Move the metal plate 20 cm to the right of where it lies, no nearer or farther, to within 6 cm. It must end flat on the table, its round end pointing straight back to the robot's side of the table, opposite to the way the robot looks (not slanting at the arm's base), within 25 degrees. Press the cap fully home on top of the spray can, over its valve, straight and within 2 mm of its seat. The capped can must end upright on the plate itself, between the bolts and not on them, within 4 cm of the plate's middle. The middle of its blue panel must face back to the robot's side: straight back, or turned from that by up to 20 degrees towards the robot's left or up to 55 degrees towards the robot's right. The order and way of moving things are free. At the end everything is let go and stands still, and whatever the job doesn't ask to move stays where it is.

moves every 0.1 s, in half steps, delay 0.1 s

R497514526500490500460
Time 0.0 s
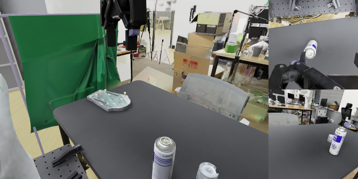C527 R495523334499599487448510585088e409461261

R496530551502482499460
R494544577502474499460
R495540568502476501468
R496542572502474501477
R498542578503472503486
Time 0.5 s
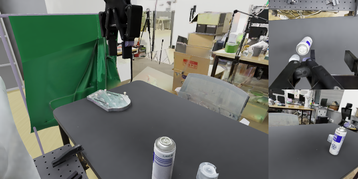C527 R493528342501599488440511579054e413458262

R497546587503470503500
R496538572503476503500
R496540576503474503500
R497540580503472503500
R496542591503470503500
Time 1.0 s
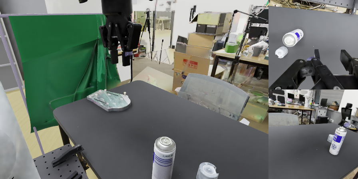C527 R493536355503599489428510569044e420454267

R496532576503476503500
R495532581503474503500
R497534587503472503500
R495538595503468503500
R497532580503474503500
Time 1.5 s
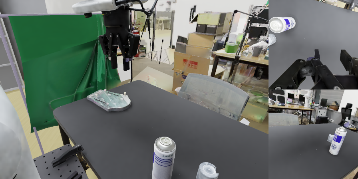C527 R491543368505599491418509556044e427450274

R497534582501474504500
R500536585501472504500
R501540594503470503500
R503532579501474502500
R503536580501474502500
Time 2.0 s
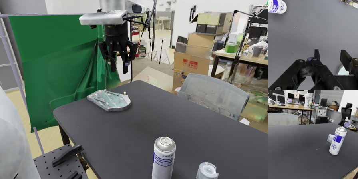C527 R489551381504600493410506543044e436447283

R505536586500470500500
R503540595502468499500
R503534580502474501500
R502536583501472502500
R505538588501470502500
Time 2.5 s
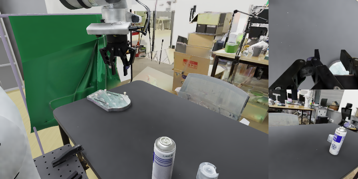C527 R488558394504600494404505529044e445446294

R504542597502468501500
R504536582502474501500
R502538585502474501500
R502540589502472501500
R500542598502468501500
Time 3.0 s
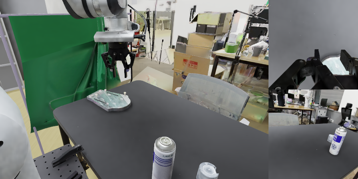C527 R487565406504600496401504514044e454448305

R502536583502474501500
R501538587502472501500
R502540591502470501500
R501544600502468501500
R502536585502474501500
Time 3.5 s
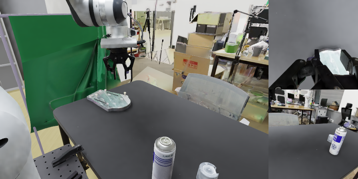C527 R486572419504600497400504497044e463453316

R502540589502474501500
R503542593502472501500
R501544602502468501500
R501538587502474501500
R502540589502474501500
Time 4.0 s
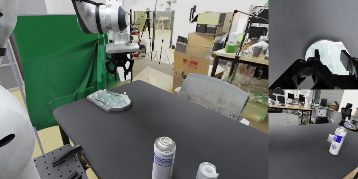C527 R485580432503600498402502481044e470461328

R504542591501472502500
R504544599501468502500
R506536582500474500500
R506540582500474500500
R505542586498472501500
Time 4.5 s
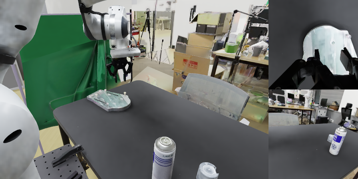C527 R483588446501600500406501466044e475471338

R506542590498470501500
R507536579498474499500
R507534573498476499500
R509530566499478498500
R510524562499480498500
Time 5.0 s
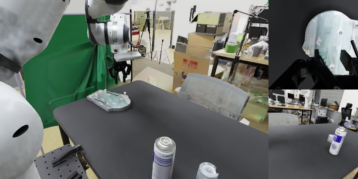C527 R482595458499600500412500453044e477482348

R512520553499484496500
R512516547499486496500
R511512538499488496500
R512510534499488496500
R511508530499490496500
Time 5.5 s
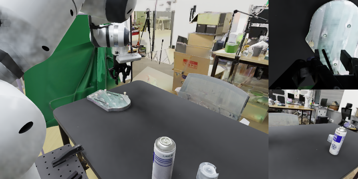C527 R482599465498600501416499446044e477490353

R513508530499490496500
R512508528499490496500
R511506524499490496500
R512504519498492494500
R513500515498494494500
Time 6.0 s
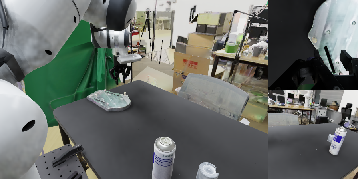C527 R481600468498600501418499443044e477494355

R512498511498496494500
R513496509498496494500
R512496507498496494500
R511498507
R506500505
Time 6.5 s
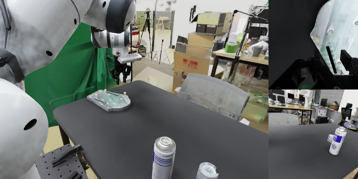C527 R482600469500600500419500441044e476496356

R503502503
hold
hold
hold
hold
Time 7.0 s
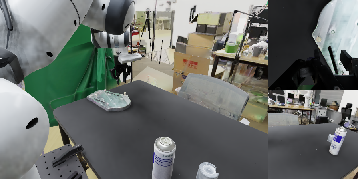C527 R483601470501600500419501441044e476497357

hold
R509526502
R520552504
R526570509
R520560513
R513556517
R506548519
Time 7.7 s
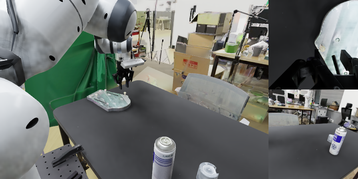C527 R487609469501600498419499441044e477502358

R502542520
R499536519
R501530516
R501526516
R503522516
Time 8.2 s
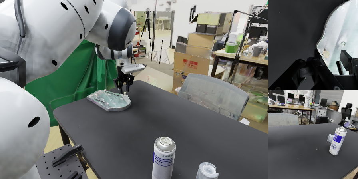C527 R487616469500600497419499441044e477507360

R502522514
R502522514
R502520514
R500514515504500501460
R500508515504500501460
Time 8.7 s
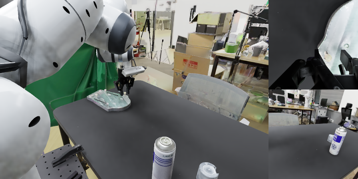C527 R487620470500600498419499441043e477509360

R500504515504500501460
R501502510504502501467
R500502508504502501476
R498502507504502501485
R498502507504502501485
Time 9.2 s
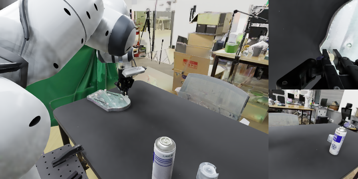C527 R487620470500600498420499441015e477511361

R498502507504502501485
R498502507
R497502505
R499502502
R498502501
hold
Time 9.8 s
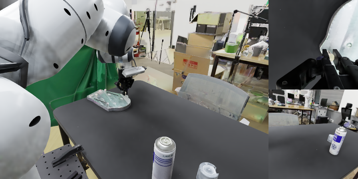C527 R487620471500600500420500441015e477511361

hold
R497502497
R499502496
R499502496
R499502496
R499502496
R499502496
R499482496
R499460496
R506456484499506502490
R514452471499512502490
R526452446499526502490
R538452424498536501490
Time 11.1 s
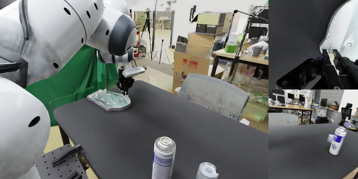C527 R488620471500600501418500443015e477509360

R546454403498546499490
R547454386496550499490
R544456376494554500490
R538456370492554500490
R532456369492556500490
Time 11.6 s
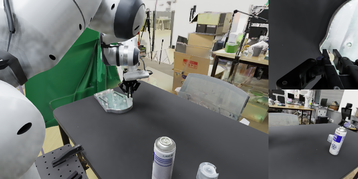C527 R496620461499600503405500469015e482498355

R524456372493556498490
R519456373493556498490
R513456375493556498490
R510456378494556500490
R506456381494556500490
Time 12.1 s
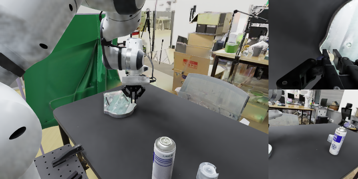C527 R501619444499600503400499504015e483486348

R504456386494556500490
R502456389494556500490
R497456392496556499490
R496456395496556499490
R491458400496558499490
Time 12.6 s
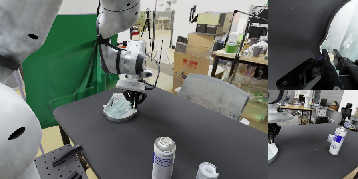C527 R502619429499600502408499539015e481478342

R490458403496558499490
R485458408496558499490
R482458411496556499490
R479458416495556497490
R478458419495558497490
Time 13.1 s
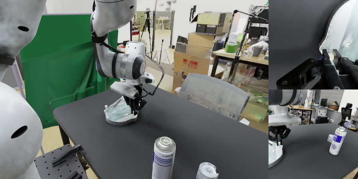C527 R502619416499600502427498569015e478471338

R475458424496558499490
R474458428498558499490
R474458433498558499490
R472458435498558499490
R472458440498558501490
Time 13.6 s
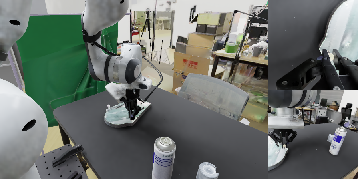C527 R498619406500600501456499590015e473467335

R471460444498556501490
R478460454498542501490
R484468467498526501490
R489476476498514501490
R490482482498508501490
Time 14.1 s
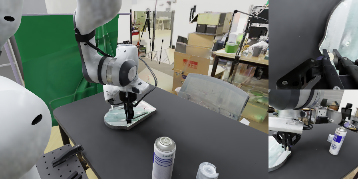C527 R495619400500600501480499598015e469464333

R493484483498506501490
R493490483496506501490
R493494483496506501490
R493500483496504501490
R493500483496504501490
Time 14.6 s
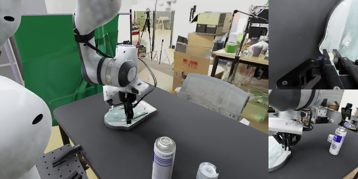C527 R495619400501600502482498598015e469464333

R493500483496504501490
R493500483496504501490
R493498483494504502490
R493498483494504502490
R494498485494504502490
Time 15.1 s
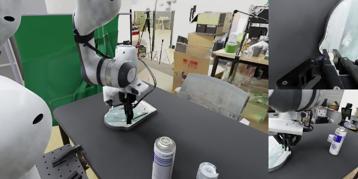C527 R495619400501600502482498598015e469464333

R494498485494502502490
R494498485494502502490
R494498485
R494498485
R494498487
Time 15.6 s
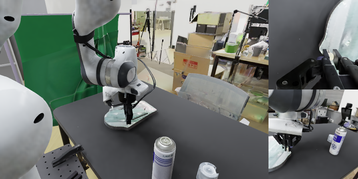C527 R495619400501600502484499599015e469464333

R495498489
R496498493
R497498497
R498498499
hold
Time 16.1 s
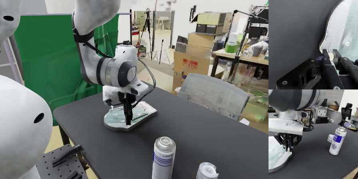C527 R495619398500600499484501599015e469464333

hold
R498498499500498500519
R498498501500498500519
R498498501502498499519
R502498506504498499512
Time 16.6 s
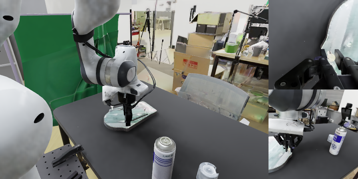C527 R494619397500600498484501599026e469464333

R503498510
R503500511
R503502511
R503502510
R503504510
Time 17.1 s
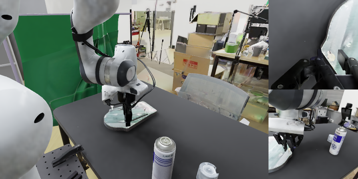C527 R494619397500600499484501599034e468463332

R502504506
R501504504
R501506502
R501506502
R500506500
R500506500
R500506500
R501504502
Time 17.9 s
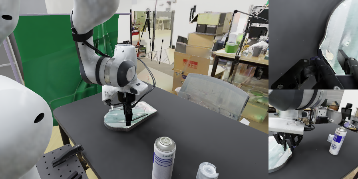C527 R494619398501600500483500599034e468463332

hold
hold
hold
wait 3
R504472499498500501540
R505446496498500501540
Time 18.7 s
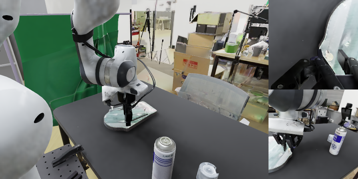C527 R494619398501600501483500599035e468463332

R512410486498490501540
R519376471498482501539
R538358445496468501530
R552354422496460501522
R555380406496460501513
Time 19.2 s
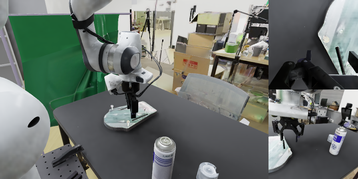C527 R500605398501600501473499596075e467457324

R550408402499462502505
R543432406497466503500
R522456427497474505500
R523464430497476505500
R529468429499474504500
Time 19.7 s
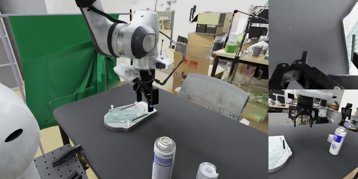C527 R513591386502600501452500588084e464450309

R541468421499472502500
R531470430499478502500
R533470430499478504500
R533468430499474504500
R540466423499470504500
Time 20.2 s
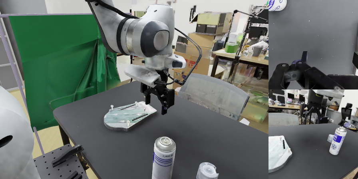C527 R523587375502600500438501578084e464449304

R529470435499478504500
R529470435499478504500
R531470435499474504500
R539468428499470504500
R530470439499478504500
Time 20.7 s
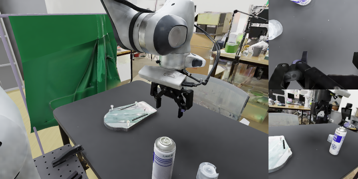C527 R533584365502600500425501566084e464448300

R534468440501476504500
R539466440501474504500
R546464436499470504500
R535470448499478504500
R538470447499476504500
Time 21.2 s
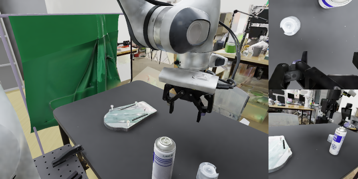C527 R543580353502600500415501553084e464448296

R542470444499474504500
R546468438499470504500
R538470447499476504500
R534474454499478502500
R526478463499482502500
